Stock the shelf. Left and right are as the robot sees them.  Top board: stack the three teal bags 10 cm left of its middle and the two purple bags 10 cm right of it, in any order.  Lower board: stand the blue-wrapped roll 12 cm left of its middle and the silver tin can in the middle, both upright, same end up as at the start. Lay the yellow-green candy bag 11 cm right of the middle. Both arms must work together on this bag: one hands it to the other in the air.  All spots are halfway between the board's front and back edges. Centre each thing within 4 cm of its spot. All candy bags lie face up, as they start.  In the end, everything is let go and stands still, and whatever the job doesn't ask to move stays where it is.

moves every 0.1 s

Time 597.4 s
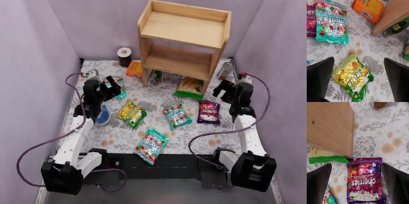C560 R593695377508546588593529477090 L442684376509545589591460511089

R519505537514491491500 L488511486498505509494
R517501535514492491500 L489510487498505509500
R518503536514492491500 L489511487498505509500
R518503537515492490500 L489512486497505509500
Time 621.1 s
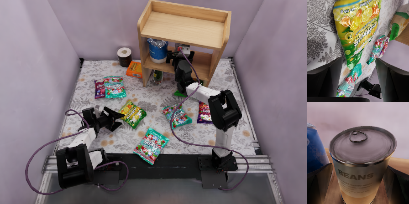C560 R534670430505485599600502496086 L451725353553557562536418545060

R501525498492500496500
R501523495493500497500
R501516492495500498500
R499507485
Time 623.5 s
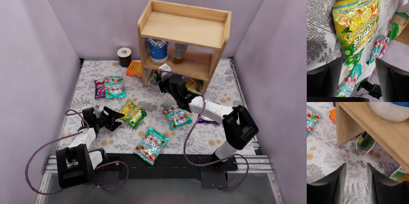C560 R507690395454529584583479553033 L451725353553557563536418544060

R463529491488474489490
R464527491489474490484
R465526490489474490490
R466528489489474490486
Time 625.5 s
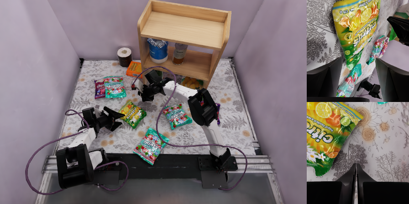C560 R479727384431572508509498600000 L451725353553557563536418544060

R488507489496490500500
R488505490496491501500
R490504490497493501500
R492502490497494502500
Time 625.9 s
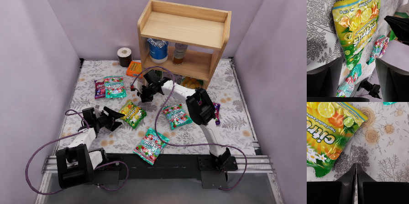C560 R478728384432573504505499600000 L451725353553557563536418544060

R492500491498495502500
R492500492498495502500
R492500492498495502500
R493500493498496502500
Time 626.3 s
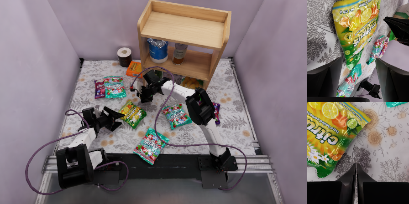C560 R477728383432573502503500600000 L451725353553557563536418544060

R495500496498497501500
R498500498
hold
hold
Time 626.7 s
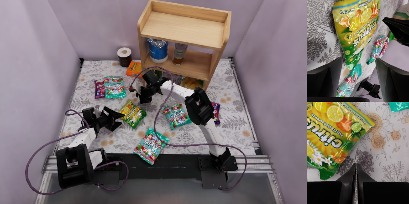C560 R475728381431572499500502600000 L451725353553557563536418544060

hold
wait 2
R497510497501501500500 L501509503
R494520493501502500500 L503518506500501500500
R494525493 L504522508
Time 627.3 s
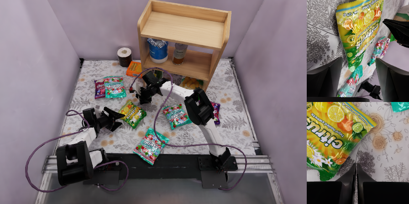C560 R475731380431572498499502600000 L451729353553558562536418545060

R494525493 L506519510
R495518499501503500500 L506509513503501500500
R497515503502504500500 L505504514505501501500
R499513502501504500500 L505504512
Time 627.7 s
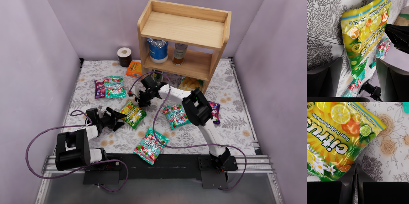C560 R473735378430571498498502600000 L453732356555556562535417544060

R499513500501504499500 L506505510
R499512499501504499500 L507505510
R499510498500503499500 L508505511
R499510498500503498500 L508505513
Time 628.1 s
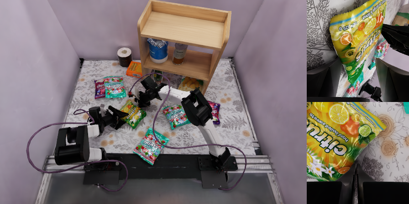C560 R473736378430571499499501600000 L455732358556555562535416542059

R499508498500503498500 L508505515497498502500
R499508498500503498500 L508505516498498502500
R499507498500503499500 L507505516498498502500
R499507497 L503504512500498501460
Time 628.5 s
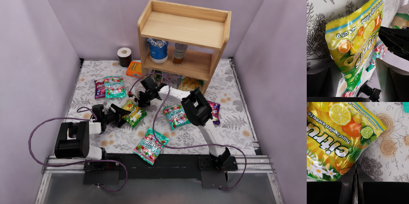C560 R473736379430571500500500600000 L458732361556555562535417543054

R499507497 L499503507501498500460
R502505498 L497500504505498497460
R505503498 L496497502509499495473
R512496500 L497496499510500493477
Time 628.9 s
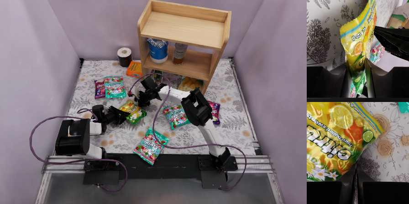C560 R472736380429571502501499600000 L458731362557549565532413538020

R519490503 L498494498509500492481
R529480506 L498490498508500493482
R537469507498500498500 L499486498507500494482
R538466509 L500486499506501495484
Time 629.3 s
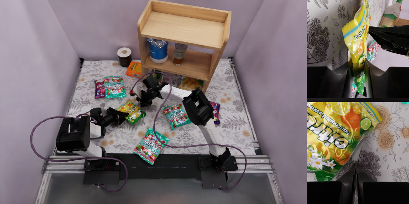C560 R477735380431573500502502600000 L457730362559542569526409532016

R539452512 L500478498507501494484
R538443511 L499468497508502493485
R536437510502498502500 L499461496510502493490
R533433511503498503500 L499458496509503493490
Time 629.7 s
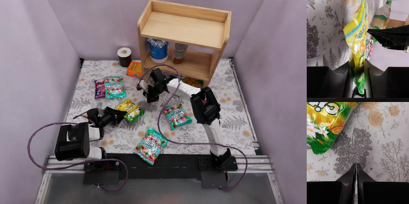C560 R488726384433574500504504600000 L456722362558534574522406526016

R522445508503498504500 L503472494505504494490
R514461501503497503500 L504486494501505495490
R508475497502497502500 L505495495499505496490
R506480498502498502500 L504496497499504496490
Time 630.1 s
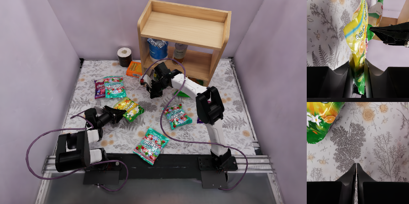C560 R492719385432573500503503600000 L456718361560530574520405523015

R504479500502498502500 L504495498500503497490
R503478501503498503500 L503495499500503497490
R502479501503499503500 L503496499501503498490
R501481502503499503500 L502496500
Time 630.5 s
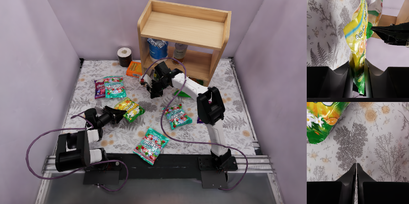C560 R492716384431573499501503600000 L456718360562530572518405524015

R501487503502500502500 L501496501
R501496503 L500495502
R502504502 L499495503
R502506500 L499496503
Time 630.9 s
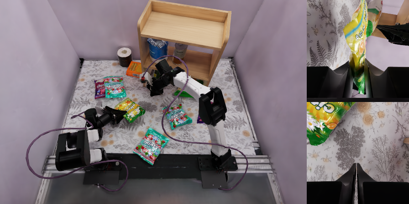C560 R492713385430571500501501600000 L457718360563530572517405524015

R501506500 L499496503
R501506500 L499496503
R501506500 L499497503
R501506500 L499497503
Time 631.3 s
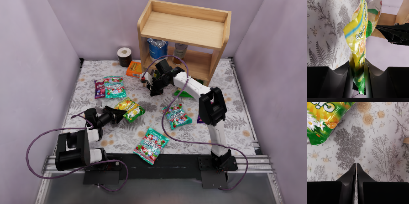C560 R492713385430571500501501600000 L457717360563529572518404523015

R501506500 L499498502
R500505500
R501505500
R501505500
R500505500
R500505500
R500505500
R500505500
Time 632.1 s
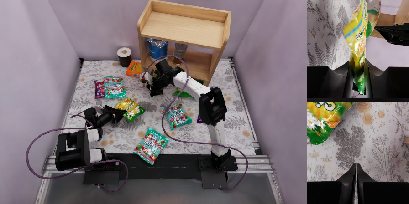C560 R492713385430571500501501600000 L456717360563529572518404523015

R500504500
R500503500
hold
hold
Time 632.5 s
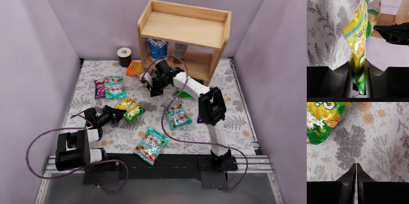C560 R492714385430572500501501600000 L456717360563529572518404523015

hold
R499498497499503502514 L502499501500501500490
R498496494498506504507 L504498503500502500490
R496491489496511507509 L506496505500504499490
R493478487496514511500 L508495506500505499490
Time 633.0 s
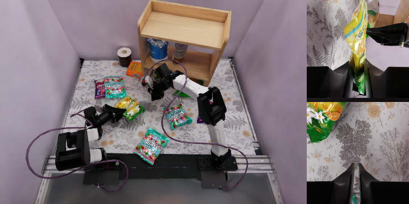C560 R494720381431573498508510599008 L456715362563528573518404521015

R488461488498518516508 L510497505500507499490
R484451490500520520505 L513497503500508498490
R482451488500521522509 L514497502500509498490
R481455487499522522506 L514496503500509498490
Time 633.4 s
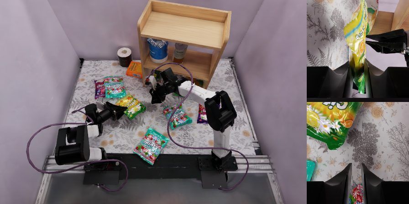C560 R494715375424565507525518595017 L458714364567527570518404520015

R481458488498522521509 L514494503501509498490
R482458490498523521506 L514494503501509498490
R484458491498523522509 L515495502501509498490
R486458490498523522506 L515495502501509498490
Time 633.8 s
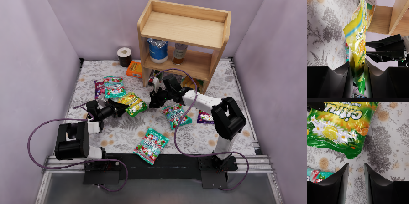C560 R491712368419555519541531586028 L461712367571525566518403517015

R487457490498524523509 L515495502501509498490
R488457491498524523506 L514495502501509498490
R489457491498524524509 L514495502501509498490
R491458492499524524505 L515494501500509498490
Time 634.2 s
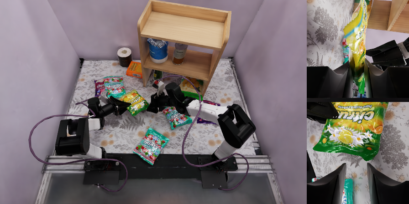C560 R490709362417547530551542575036 L463710368575523562518403514015

R493458492499524525509 L515494500500509498490
R494458492499524525506 L516493499500509498490
R496458492498524526509 L516495497499509497490
R497458493498524526505 L516496496498509497490
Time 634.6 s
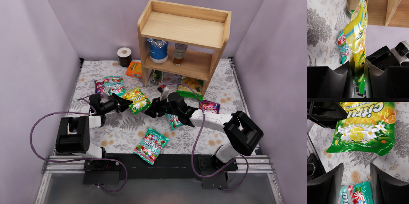C560 R489705355418536545557557559047 L467707370580520557518402509015

R500459493498524527509 L516495495498509497490
R501460493498524527506 L516492495498508497490
R504461493498525527509 L516490494498508497490
R505461494497525528506 L517491492497508497490
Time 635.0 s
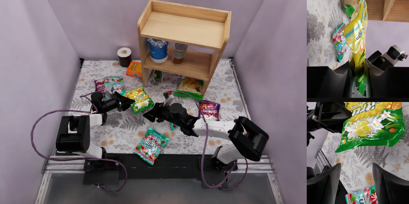C560 R489703349423527557557569544057 L471704369583518553516402507015

R507463495497525528509 L517490491497508497490
R509464495497525529506 L517490490497508497490
R511465495496525529505 L516489489497508497490
R513466495496525529500 L515487489498508497490
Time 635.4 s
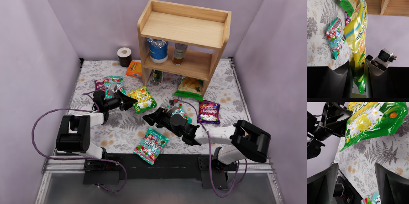C560 R490701344431519569551581529065 L475701368587516547515401506015

R515465496496525530500 L515486488498507497490
R517467496495525530500 L516485488498507497490
R519470496495525530500 L516486487498507497490
R520472496494525530500 L515486488498507497490
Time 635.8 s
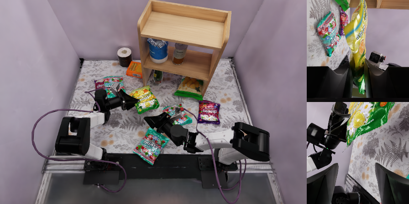C560 R491698339441510580537592515065 L478697366589513543513401504015

R521474496494525530500 L514487488498507497490
R521479496494524528500 L514487488498506497490
R519484499495520522500 L511489490498505498490
R519489500496518518500 L510490491498505498490
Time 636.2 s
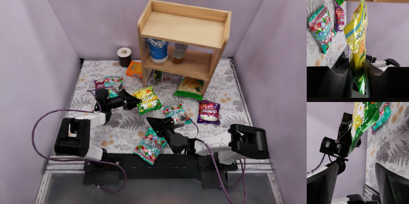C560 R494694336454504589519598506065 L481694364592511539511401504015

R518490501496516516500 L509490492499504499490
R516492498496515516500 L510491492498504499490
R514494498497512513500 L509493492498504499490
R513494498497511512500 L508493492498504499490
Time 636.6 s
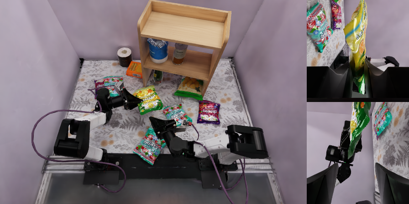C560 R496693335462502593508600501065 L483692362593510536510401503015

R512494498498511511500 L508494493497503499490
R511495498498510510500 L508494493497503499490
R509495499499508507500 L507494493498503499490
R508494501499506506500 L505496495498502499490
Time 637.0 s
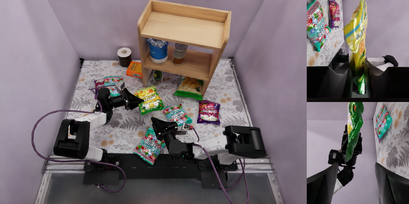C560 R498693334468502595503600499065 L484691362593510535509400503015

R506493501500504505500 L504497496
R505493500500503504500 L504498496
R504493500500503503500 L504498496
R504494500500502503500 L504498496
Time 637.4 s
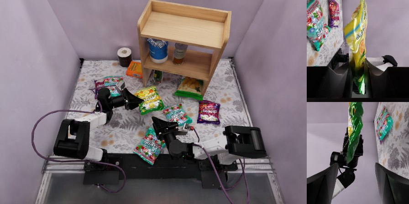C560 R499693334470502595501600498065 L485691361593510534509400504015

R503495500 L503498497
R502495500 L502498498
R501496499
R500497499
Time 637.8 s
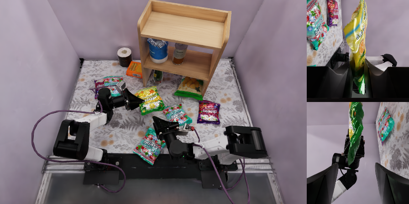C560 R499691334471501596499600499065 L485690361594509533508400504015

hold
hold
hold
R496501513
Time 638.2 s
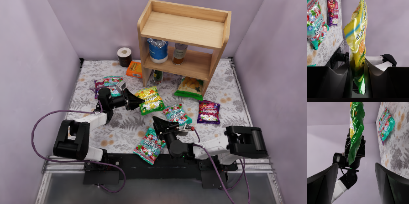C560 R499691334471501596498600499065 L485690360594510533508400505015

R493502524501499499500
R490502530
R486502528501497498500
R483501520501495498500
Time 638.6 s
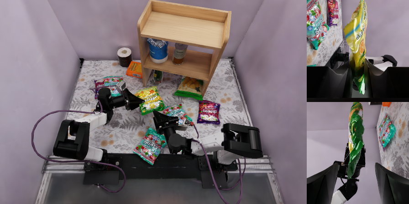C560 R499691343474501597497600499065 L485690360594510533508400505015

R484500516501494498500
R486502514501495497500
R487503512500496497500
R488503509500497497500
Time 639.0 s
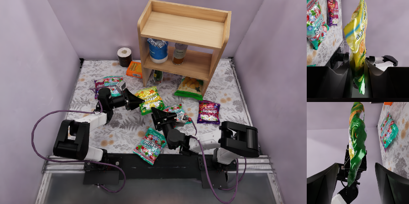C560 R497691347472500596497600499065 L485690360594510533508400505015

R489502509500497497500
R490505510500497497500
R491506511500498496500
R491507509500498496500
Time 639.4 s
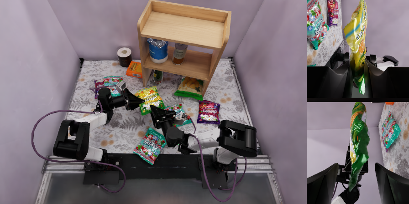C560 R496690349471500596496600499065 L485690360594510533508400505015

R492506506500498496460
R493505504500498497460
R494505504500498497460
R495505504500498497473
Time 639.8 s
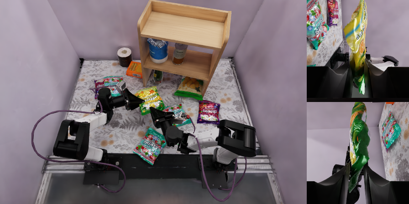C560 R496690350471500596496600499019 L485690361594510533508400505015

R495505504500498496478
R495506503500498496486
R495507501500498495487 L500502498
R495507500500498495488 L500502497
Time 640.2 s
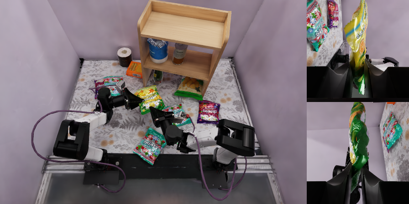C560 R495690351471500596495600499013 L485690362593509535509400504015

R496506499500498495488 L501502497
R497506499500498495490 L502502496
R497506499500498495490 L501502496
R497506499500498495490 L501502496
R497506499500498495490 L501502496
R497506498500498495490 L501502496
R497506498500498495490 L501502496
R497506498500498495490 L501502496
R497506498500498495490 L501502496
R497506498500498496490 L501502496499502500540
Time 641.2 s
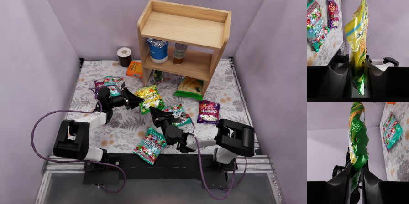C560 R495690351471500596496600499013 L485690362593509535509400504017

R497506498500499496490 L501502496499502500540
R498505499500499496490 L501502496499502500540
R502494500500501503490 L499502501499499500512
R503493500500502504490 L499502502499499500508
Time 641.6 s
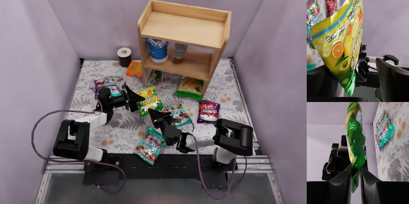C560 R494694350468503595504600498011 L486690360594509532508400504062

R503491501500502505490 L498502503
R504490501501502506490 L498502503
R504490501501502506490 L498502503
R503490501501502506490 L499502502
R503491501501502506490 L492501500
R503491501501502505490 L486501498
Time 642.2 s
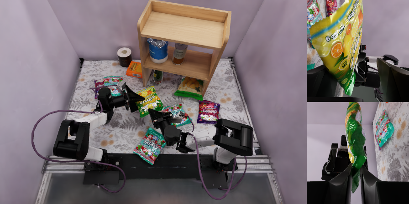C560 R494694350468503595504600498011 L485690360594509532508400505064

R503491501501502505490 L474500492
R503493501500501504490 L467499488
R502494501500501503490 L470500486
R501496500 L475502485
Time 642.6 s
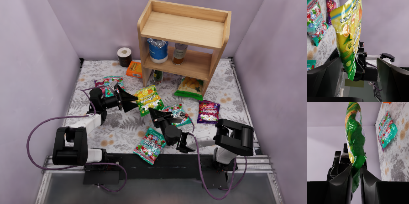C560 R494692351469501595501600499011 L476687359593508535507400503064

L480506485498503502500
L482508486498502502500
L484507487
L488505489
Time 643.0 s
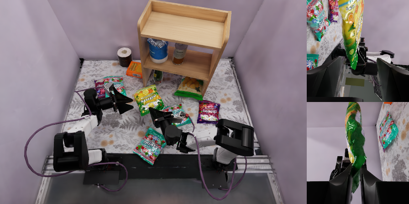C560 R495692351470501595500600499011 L470687356594509534508400504064

L490505490
L491505492
L490504493
L490502493
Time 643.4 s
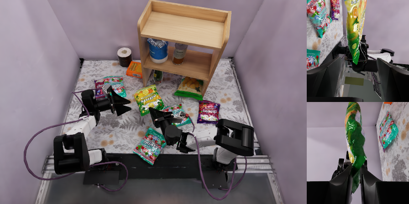C560 R495692351470501595500600499011 L467688355594509534508400505064

L492500494
L495498496
L498497497
L499497499
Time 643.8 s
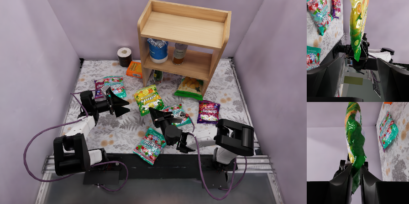C560 R495692351470501595500600499011 L466689353594510533508401507064

L498496500
L498496500
L499496500
L499498500
